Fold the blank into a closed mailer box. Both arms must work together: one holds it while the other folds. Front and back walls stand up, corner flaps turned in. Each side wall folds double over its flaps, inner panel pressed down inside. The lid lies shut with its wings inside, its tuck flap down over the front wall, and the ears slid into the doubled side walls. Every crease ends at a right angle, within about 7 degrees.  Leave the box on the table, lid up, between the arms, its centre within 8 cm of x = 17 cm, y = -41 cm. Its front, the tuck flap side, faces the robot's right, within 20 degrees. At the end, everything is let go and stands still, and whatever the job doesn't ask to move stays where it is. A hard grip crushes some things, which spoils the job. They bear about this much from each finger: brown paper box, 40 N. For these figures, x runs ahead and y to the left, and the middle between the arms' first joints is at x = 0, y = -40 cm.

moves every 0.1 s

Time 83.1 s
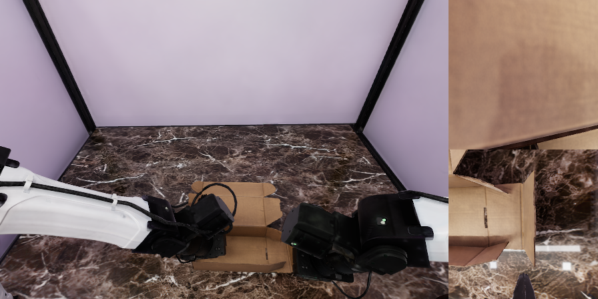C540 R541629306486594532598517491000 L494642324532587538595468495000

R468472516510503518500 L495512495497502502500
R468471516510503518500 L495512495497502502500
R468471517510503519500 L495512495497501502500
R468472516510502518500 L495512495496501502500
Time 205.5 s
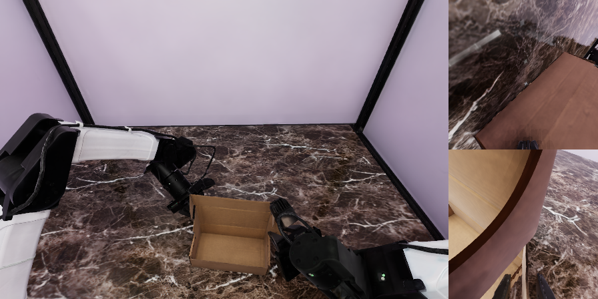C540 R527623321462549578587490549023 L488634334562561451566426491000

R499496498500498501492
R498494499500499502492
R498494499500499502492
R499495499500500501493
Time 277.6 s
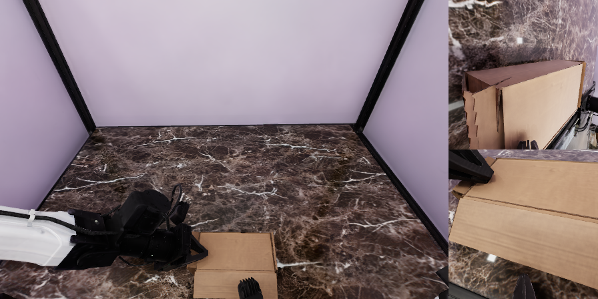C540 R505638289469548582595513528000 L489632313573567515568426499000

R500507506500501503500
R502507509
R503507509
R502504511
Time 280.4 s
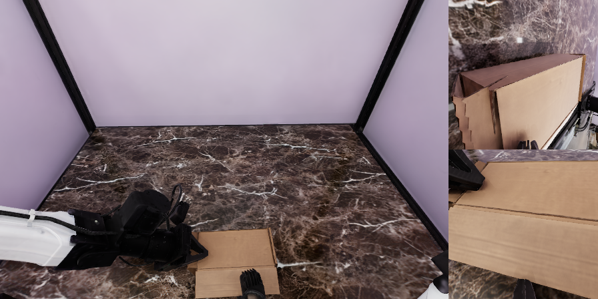C540 R506639293469547582595514528000 L489632313573567515568426499000

R498486495
R497486495
R497486495
R497489496
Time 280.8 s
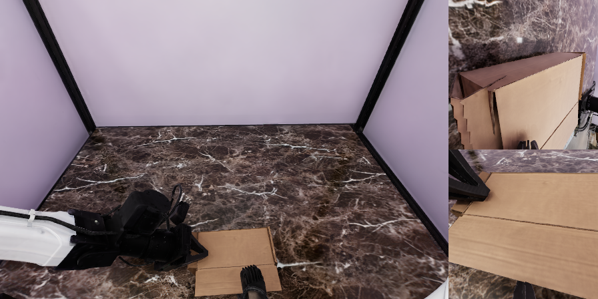C540 R506635293469547583595514528000 L489632313573567515568426499000

R498491496
R498495496
R498497496
R497498496
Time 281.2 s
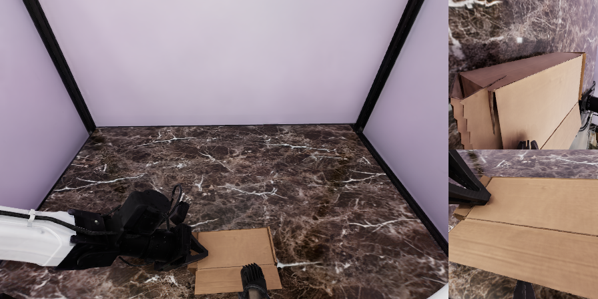C540 R506633293469547583595513528000 L489632313573567515568426499000

R497499496
R496499496
R496498496
R497499497
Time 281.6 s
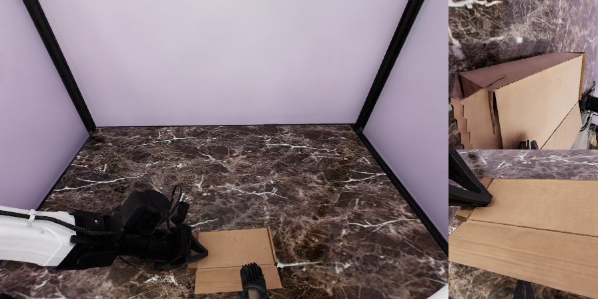C540 R506633293469547583595514527000 L489632313573567515568426499000

R498501497
R500502497
R500503497
R500503498
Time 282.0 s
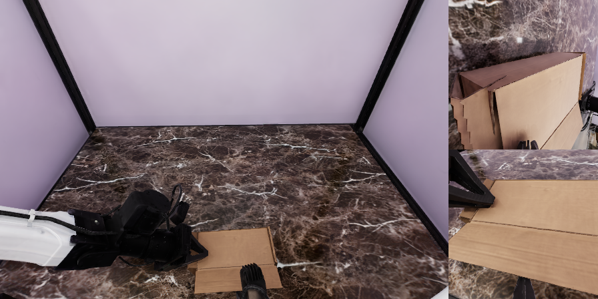C540 R505632293469547583595515527000 L489632313573567515568426499000

R500503499
R500503500
R500503500
R500503500
R501503500
R501503500
R501502500
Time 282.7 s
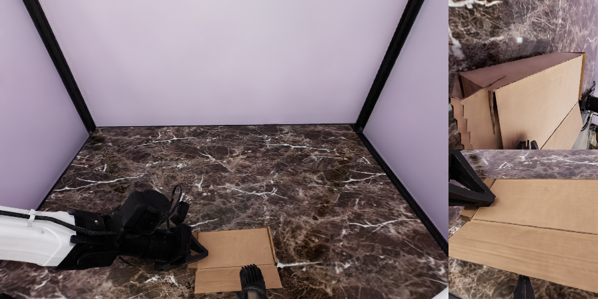C540 R505632292469547583595515527000 L489632313573567515568426499000

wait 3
L500497500
L500494500
R500506500 L496489500
R501510500 L492484500
R500512501 L483485500
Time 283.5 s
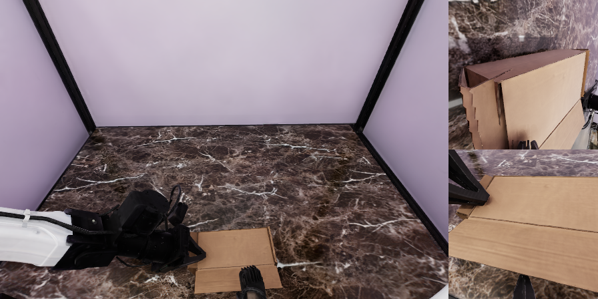C540 R505634292470547583595514527000 L487632311571569513569428500000

R500511502 L477485502
R500508504 L483488506503499496500
R501505507 L494486510506499493500
R502504508 L505487511507500492500
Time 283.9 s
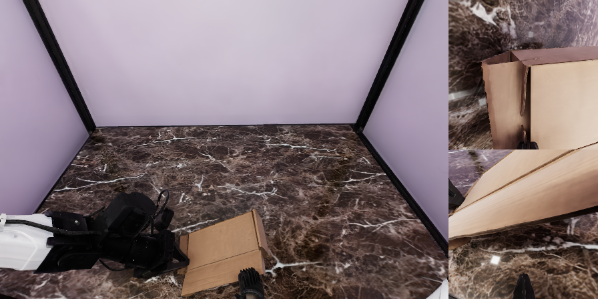C540 R505635292469547583595515527000 L478634309567573511573432504000

R502503507 L511488512507501491500
R502502506 L512488512507500491500
R503502505 L514486513508500491500
R503499505 L519475518510500488500
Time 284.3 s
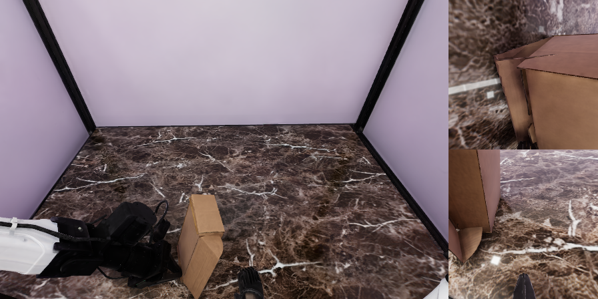C540 R504636293468546583595515528000 L473642305561579506578438507000

R503495505 L528461524513500483500
R503490504 L530458526514500482500
R502484503 L530458525514500482500
R501477504 L530457525514499482500
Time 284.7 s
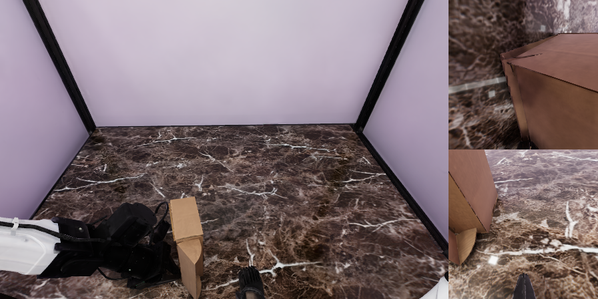C540 R505635293469546583595513528000 L473643305561579505579439507000

R500471505 L530457525514499482500
R499471505 L530457525514499482500
R498473505 L529459524513499483500
R497476504 L526462523512499484500
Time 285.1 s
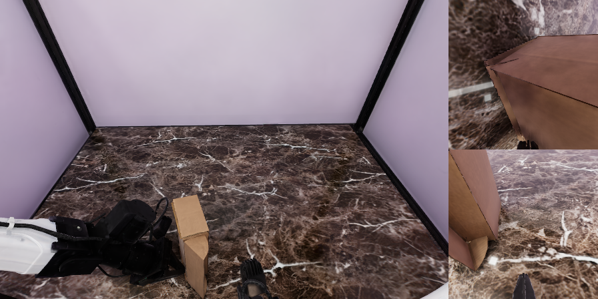C540 R506630294469546583595513528000 L476638307565575509575434504000

R497478504 L521470519510499487500
R497479504 L514481513507499491500
R497478504 L509489508505500494500
R497478504 L506493506503500496500
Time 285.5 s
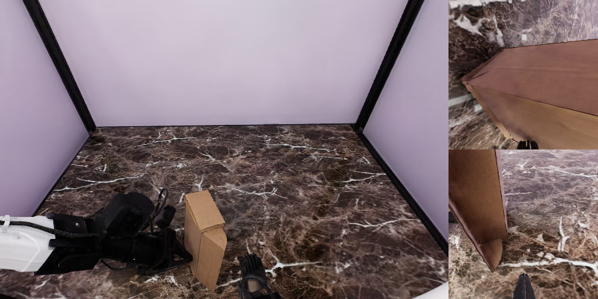C540 R506627295470546583595512528000 L480633311572569513569428500000

R496479503498500502500 L504496504
R496482502498500502500 L502499502
R497485502498500502500
R498488501498500502500 L499502499
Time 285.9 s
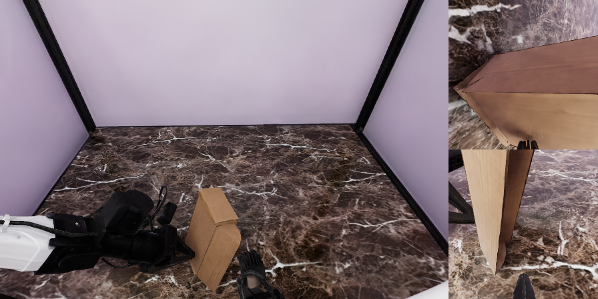C540 R506625296470546584595512527000 L481632312573566515567426499000

R498489501498500503500 L499503499
R497488501498500503500 L499503498
R497488501498500503500 L498503499
R497489501498499503500 L498504498
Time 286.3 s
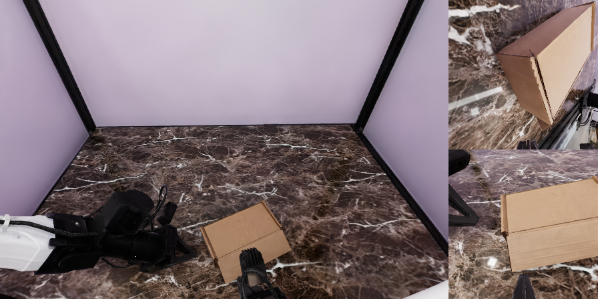C540 R506623296470546584595513527000 L481631312573566515567426498000

R497493500498499502500 L498504498
R498499499 L498504498
R499503499 L498504498
R499504499 L498503498
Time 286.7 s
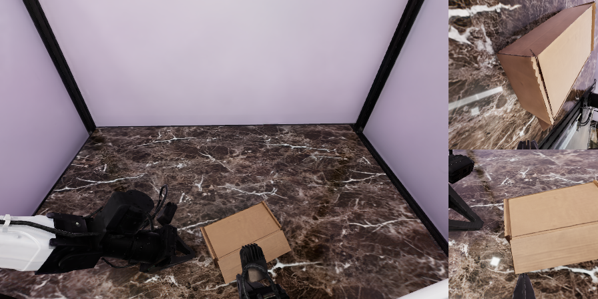C540 R505622296469547583595514528000 L481632312573567515567426499000

R499503499 L498503499
R499503500 L499502499
R499502500 L499502499
R499502500
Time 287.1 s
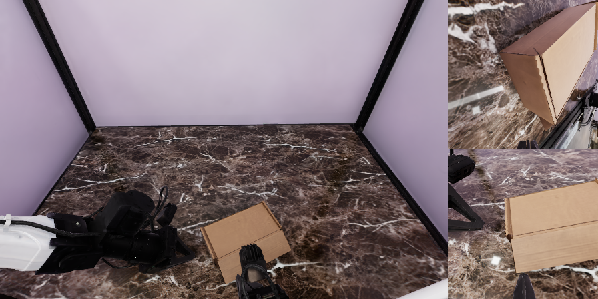C540 R505622296468547582595515528000 L481632312573567514568427499000

R500502500
R500502500
R501502500
R503502499502497496506 L500488508494499501500
R506501499503494492506 L500476516489499502500
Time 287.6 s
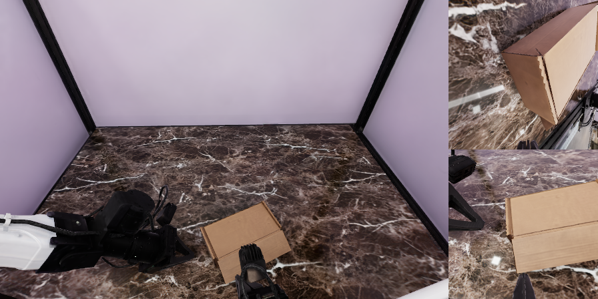C540 R505622296468547582595514529001 L481631313572568514569427501000

R509501498505492488506 L501465522485499502500
R514500497506488484506 L510473516483501502500
R516496496507486482506 L515492503480503505500
R517493496507484481507 L520506496478503506500
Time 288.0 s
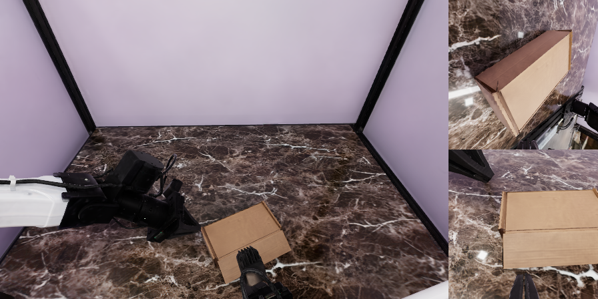C540 R508623296468548582593498538005 L486621322571570507569428511000

R515492494508483481505 L522507496478501506500
R514494492508482480505 L524500498479500503500
R515496491508482479500 L526495500480499502500
R514500494508482478507 L527495501480499502500
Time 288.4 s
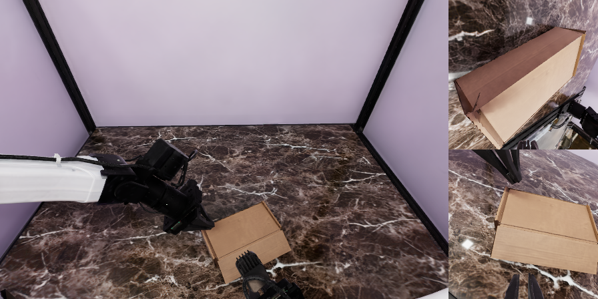C540 R512621295464548580584479550011 L493622325568573496572434522000

R514502498508482478506 L527497500479499503500
R514505500508482478509 L528507497483500502500
R513506501508481479506 L529517494488500502500
R512505502508481480509 L521523489491500501500
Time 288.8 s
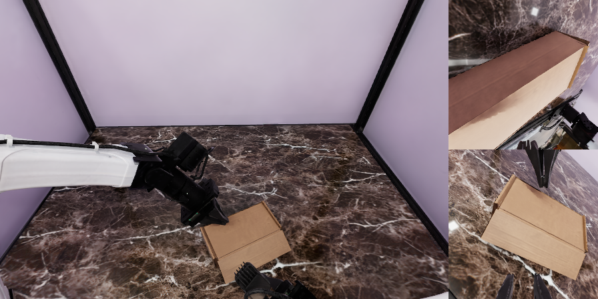C540 R516622295461550577567458561021 L501626327566574488574440531000

R512504503507482480506 L516520488494500500500
R511504504507482480509 L511508493497500498500
R510504503507482480505 L508500496499500497500
R511506503508482479508 L506500495
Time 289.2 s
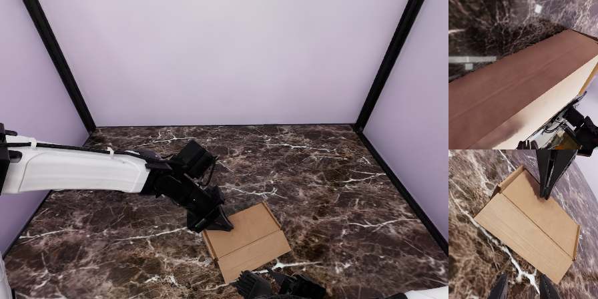C540 R520624297459553574547442567031 L504629327566574486574441532000

R511506502508482479506 L504501494
R512506503508482480509 L504501493
R512506503507482480506 L503501493
R512506503507482480509 L503502493
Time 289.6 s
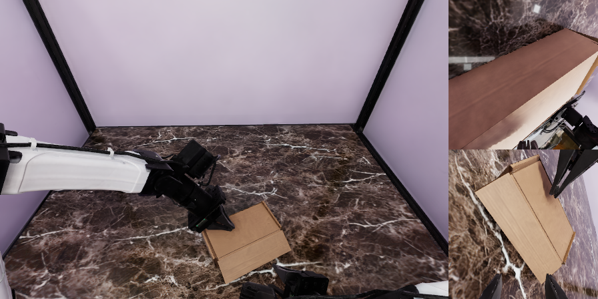C540 R524625298459556572523430567041 L504628327566574487573440532000

R511506503507482480506 L502502493
R512508502507481480509 L500503495
R512508502507481480506 L498503497
R506512509506483482508 L498503498
